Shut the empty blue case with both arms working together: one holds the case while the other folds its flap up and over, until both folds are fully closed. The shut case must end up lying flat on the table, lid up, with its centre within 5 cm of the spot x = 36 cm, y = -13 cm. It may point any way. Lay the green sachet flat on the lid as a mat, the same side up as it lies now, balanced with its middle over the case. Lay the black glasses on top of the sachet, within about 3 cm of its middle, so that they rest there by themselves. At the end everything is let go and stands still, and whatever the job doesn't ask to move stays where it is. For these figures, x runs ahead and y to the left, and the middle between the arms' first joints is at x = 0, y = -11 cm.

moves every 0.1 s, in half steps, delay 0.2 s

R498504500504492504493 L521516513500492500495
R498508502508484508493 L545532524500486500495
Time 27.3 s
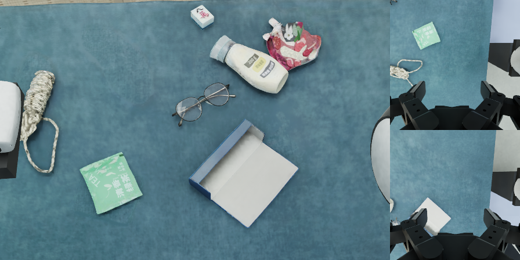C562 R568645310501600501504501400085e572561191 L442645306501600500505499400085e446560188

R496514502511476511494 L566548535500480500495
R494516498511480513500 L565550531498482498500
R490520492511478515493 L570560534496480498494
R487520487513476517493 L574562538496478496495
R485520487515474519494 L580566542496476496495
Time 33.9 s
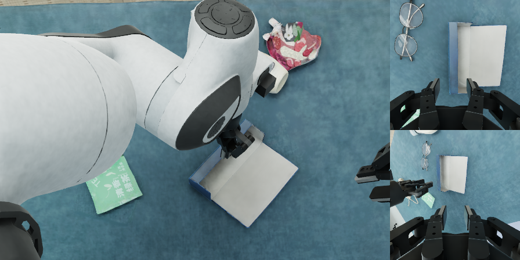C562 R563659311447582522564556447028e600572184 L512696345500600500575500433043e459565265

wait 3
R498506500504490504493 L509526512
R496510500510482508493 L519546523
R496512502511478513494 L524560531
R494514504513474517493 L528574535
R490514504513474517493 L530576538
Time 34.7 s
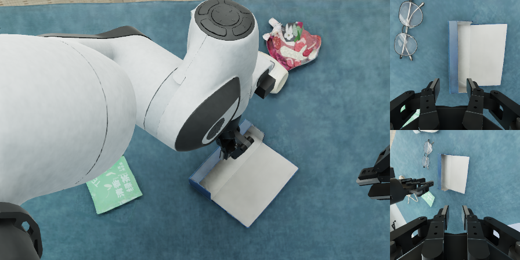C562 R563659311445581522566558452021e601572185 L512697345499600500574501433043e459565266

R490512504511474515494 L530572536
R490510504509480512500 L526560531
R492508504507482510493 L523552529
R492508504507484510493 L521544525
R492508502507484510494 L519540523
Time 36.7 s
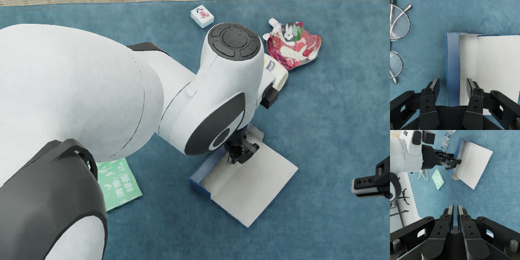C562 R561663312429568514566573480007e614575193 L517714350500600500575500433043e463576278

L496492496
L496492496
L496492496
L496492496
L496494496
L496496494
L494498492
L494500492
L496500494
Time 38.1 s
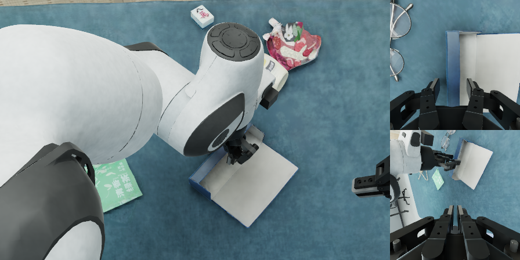C562 R561663312429568514566573480007e615575193 L516713350499600500574501433043e463576277

L500500502498498498460
L500500502498498498460
L502500500498498498473
L504502498498498500481
L506502498498500500481
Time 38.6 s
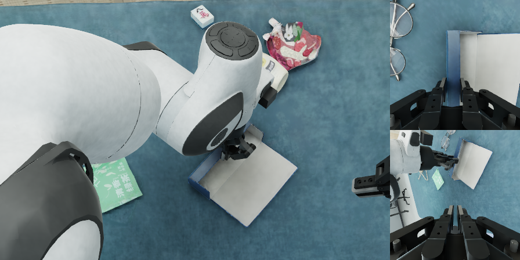C562 R561663312429568514566573480007e615575193 L515713350499600500575501434020e463576277

L506502498498500498481
L506500498
L506502498
L506502500
L504502500
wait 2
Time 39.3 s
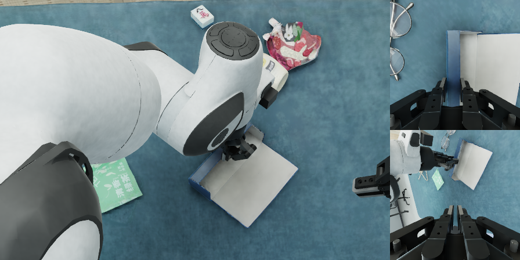C562 R561663312429569515566573480007e614575193 L516713349500600500575500434020e463575277

hold
hold
R490530502 L498482506492502492490
R482558503502496500500 L496460508485502483490
R480566503 L494456510485502483490
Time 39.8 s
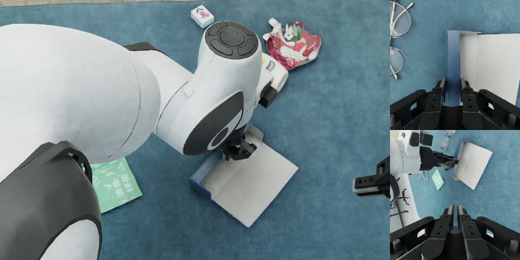C562 R561663312429569515566573480007e615575193 L516713349500600499575499434020e462575278

R476588507502496502500 L482458497489492483490
R475598511500496502500 L477468475493482488490
R479588511 L480478463494484492490
R479592511498496500500 L475486441498478494490
R477594513500496500500 L469490430500472496490
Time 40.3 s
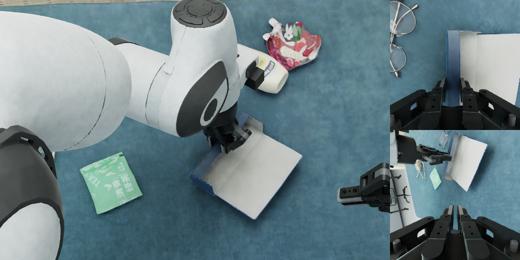C562 R558674312427567514565574484007e619575201 L515708350512599490578485440020e457574278

R481582513 L471492437502474496490
R481590513500498500500 L463492430502468498490
R481594513 L461492428502462498490
R487580513498500500500 L467490438502466498490
R487584515498498500494 L465490436502466500490
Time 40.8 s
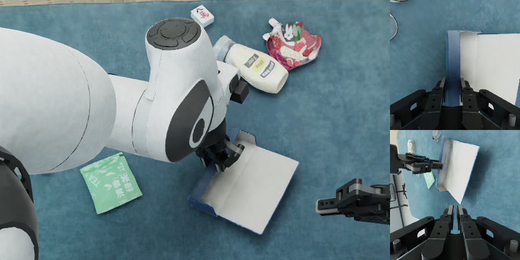C562 R553688312425565513564576488007e626576216 L512708340519598489586478453020e455570273

R489578517498498500494 L465490438502466500490
R489576519500498500495 L467490442504468500490
R489554517 L472490457504476500490
R485544517 L474490461504478502490
R483536517502504506500 L478488469504480502490
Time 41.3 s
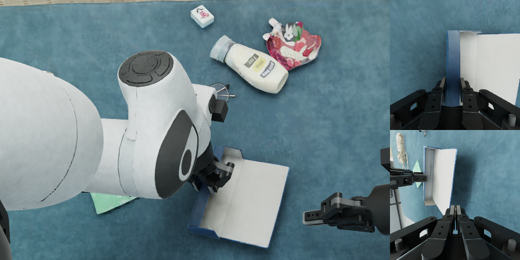C562 R551702313426566510566575490001e631580232 L508709330523597491592475470020e453565267

R483536517502504508499 L479488471504482500490
R483532517502504508499 L481490473504484500490
R481528519502504510499 L481490475506486502490
R481526521502504508499 L481490479506488502490
R481526519502504508499 L481490481506488502490
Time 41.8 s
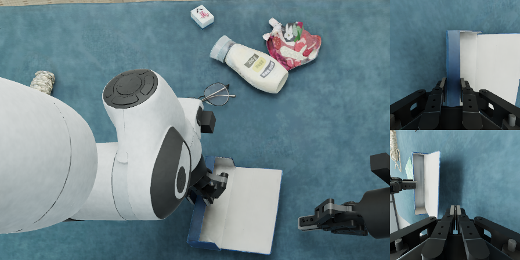C562 R550708312426567509567574492001e633583239 L506709325526596492594473481020e453563263

R483526519502504508499 L483490481506490502490
R483526517502504506499 L483490483506490502490
R485520517502506506499 L485490487506494504490
R487516515500506506499 L484490491506496504490
R487512515500504506499 L486490495506498504490
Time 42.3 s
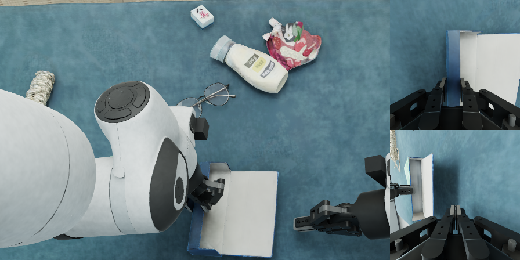C562 R549711313426566509566575492001e635586243 L505709322527596494595472486020e453562262

R489510515500504506499 L488490497506498504490
R489510515500504506499 L488490497506498504490
R489510513500504506499 L488490497506498504490
R489508511500504504499 L490490498504498502490
R492506510 L492492496
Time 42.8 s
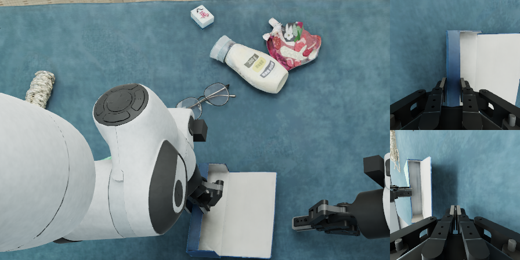C562 R548712314425566509565575492001e635587244 L505709321527596494595473487020e453562261

R496502506 L496494498
hold
hold
R504498498 L504502500
R504498498 L504504500
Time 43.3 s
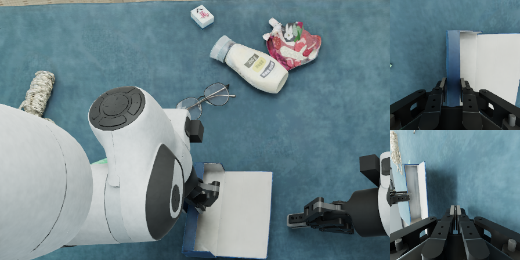C562 R547713315424564510563577491001e637590245 L503707321525597496596474487020e453561258

R504498498 L504504502
R504498496 L504504502
R504498496 L502504502
R504498496 L502504502
R504498496 L502504502
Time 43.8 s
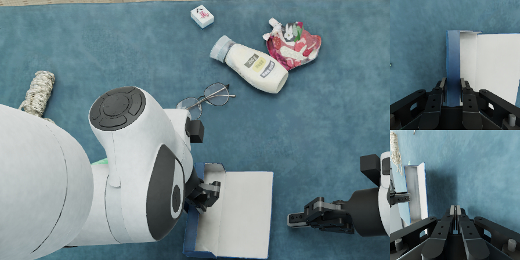C562 R547713315424564510563577491001e637590245 L503707321526597496596474487020e453560258

R504498496 L502504502
R504498496 L502504502
R504498496 L502504502
R502500496 L502504502
R502500494 L504504502
R502502494 L504504502
R502502494 L504504502
R500502494 L504502502
R498500494 L504500504
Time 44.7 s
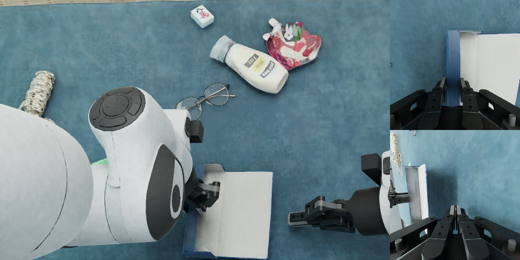C562 R547713316424564511563577491001e637590245 L503707320526597496596474487020e453561258

R472502497 L504500504
R448504501 L504500504
R430506507
R415508514
R417502518 L502504500502500508490
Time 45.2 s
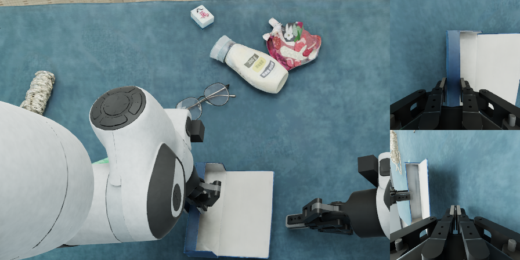C562 R545713315425565510564576492001e636590247 L504708321526596496596474487020e453561259

R423498520500504506499 L504506498503500516490
R435492523500506510499 L506512498505502524490
R443488521499508512499 L508518498505502530490
R441484519499508514499 L514520497504502532490
R437482521499508514499 L518520497504502532490
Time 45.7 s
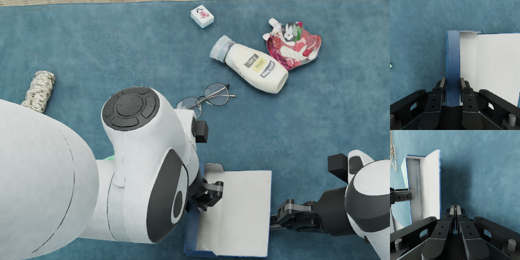C562 R536714315428569508568573494001e633590256 L503709321520598497597480488020e455561259

R433482521499508514499 L518518497503504528490
R431482521499506514499 L514514499503504524490
R435484519497506512499 L504510502501504516490
R443484519497508512499 L492506506501502512490
R451488518497508512499 L484502507502502508490
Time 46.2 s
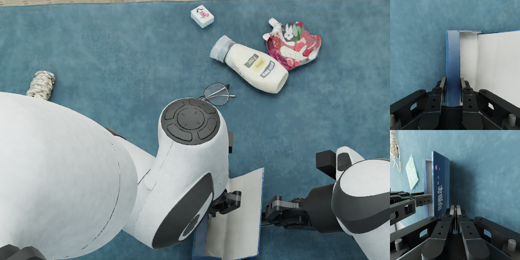C562 R530712316427568509568573494001e632591259 L508713320504600499599495487020e461563261

R459490518499508512499 L482502507502502508490
R463492516499508512499 L484502505502502508514
R465492516497508512499 L484502505502502508513
R467492516497508512499 L486498503500500506513
R469492515497508512499 L490492500500500504507
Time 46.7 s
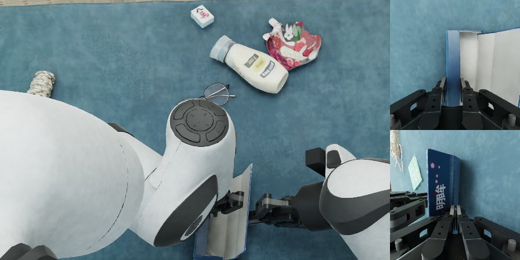C562 R527711316427568509568573494001e631591262 L507713320502600500599498487023e462564261

R471492517499508512499 L498474500
R469492517499508512499 L502454498
R469492517499508512499 L496446498498502496500
R469492513497506512499 L490440496499502488500
R473492511498504510499 L474450495497502476493
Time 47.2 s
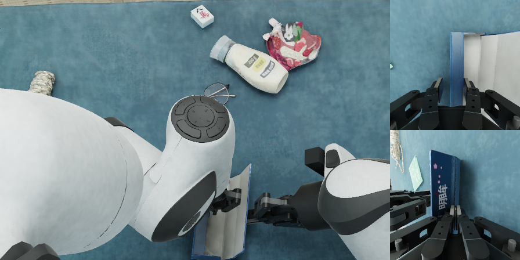C562 R526711317427568509567574493001e631592262 L506712322500600500599500487033e462563261

R482494509500502508499 L460462492496502468493
R490498507 L451474488498502468493
R496500506 L453484488500502466483
L463488486502502468483
R504502500 L473488487502502468483
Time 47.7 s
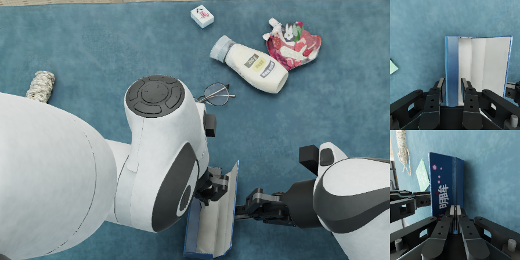C562 R522709318424564511563577491001e633596264 L502708324515599495598485488026e458561258

R504504498 L481488487503502476500
R504502496 L485492487503502476491
R502500496 L489498487501502474491
R502500496 L493504486499502470492
R502500496 L493506488499502474500
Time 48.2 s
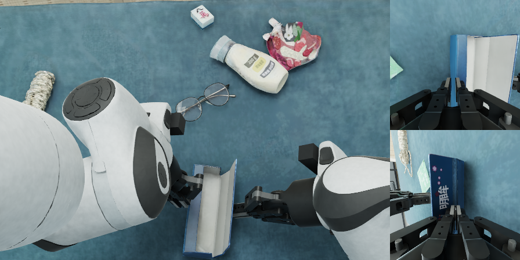C562 R522709319423563511563577490001e634597264 L498708324532595495594468489005e453561259

R502500496 L494506490501502482500
R502500496 L500502492501502488500
R502500496 L508498494502502492499
R502500496 L512494495502502494499
R504500496 L512494497502502494499
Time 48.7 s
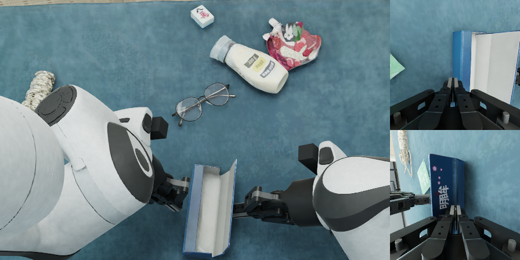C562 R522709319423563511563577490001e634597264 L496709322541591493590459489002e450562261

R504500496 L506494498502502494499
R504500496 L500496500
R504500496 L496498500
R504500496 L496498500
R504500496
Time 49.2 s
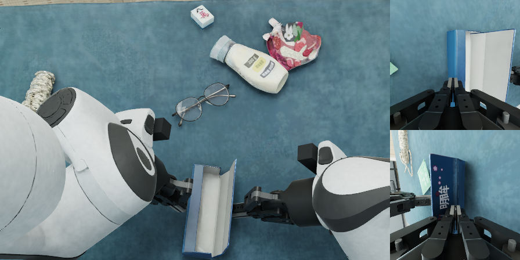C562 R521709319423563511563577491001e634597264 L497709322543590493589456488002e450562261

R504500496
R504500496
R504500496
R502500496
R500498496
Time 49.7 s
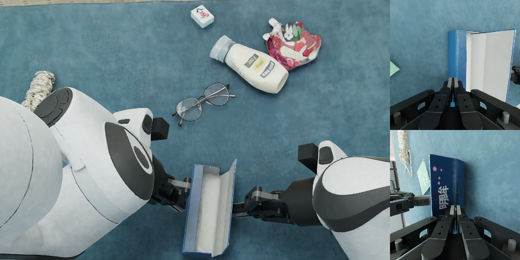C562 R522709319424564511563577491001e634597264 L497709322544590493589456488002e449562261

R498498496
R498498498
hold
hold
hold
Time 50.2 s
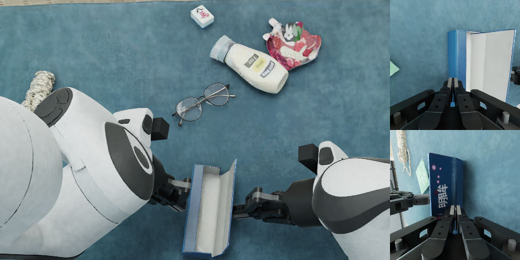C562 R522709318424564511564576491001e633596264 L497709322544590493589456488002e449562261

hold
R488500503500496500499 L490500500500496502499
R476500507500494500499 L482500499500492502499
R478500509 L482500499500492502499
R483500511 L482500499502494502499
R487496513 L482512497
R491492514 L482524497
R491488514 L488532497
R489486513 L494540498
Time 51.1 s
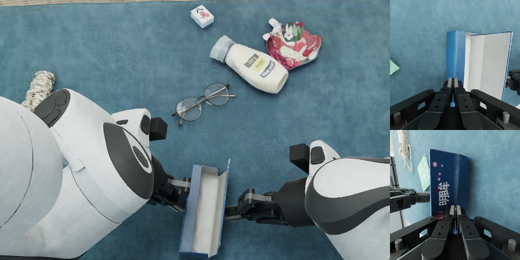C562 R519708318424564508564577493001e631595266 L497709322545589494589455490002e449562261

R483488513 L502540500
R477492511 L510540498
R469498511 L514534501
R463502512 L514528505
R461508516 L510522508
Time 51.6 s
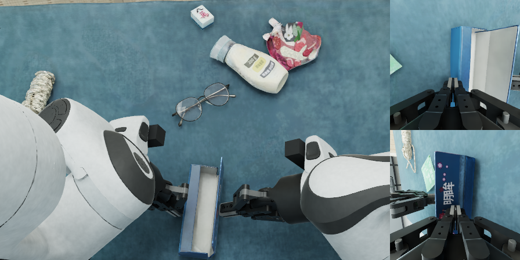C562 R516706318424564508564577493001e630594267 L496712321544590495589456491002e449563263

R461514520 L506518510
R471514521 L506518510
R479522521 L504518510
R487526519498506504499 L504518510
R489530517498506504499 L504518510
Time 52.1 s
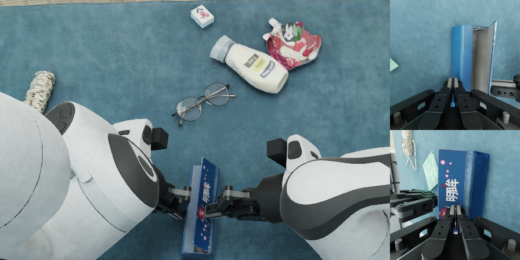C562 R510706318425565507565576495001e627594272 L497713320544590495589456490002e449563264

R491526518498506506499 L502518508
R489526517500506506499 L500518506
R487528517500506506499 L500518506
R487530515500506508499 L498518504
R487530515500506508499 L498518504
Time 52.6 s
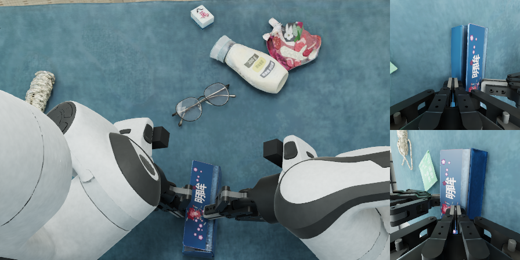C562 R510708318426567506566575494001e625595274 L497713321544590495589456490002e449564265

R487530515500506508499 L498518504
R487530515500506508499 L498518504
R487530515500506508499 L498518504
R487530515500506508499 L498518504
R487530515500506508499 L498518504
R487530515500506508499 L498518504
R487530515500506508499 L498518504
R487530515500506508499 L498518504
R493514516500506508499 L500512504
R499498514500506508499 L500506504
R497492516500506508499 L500506504
R495486516500506508499 L500506504
R491486514500506508499 L500508502
R487486513500506506499 L498508502
R488492509500506506499 L498508502
R490498509500504506499 L498508502
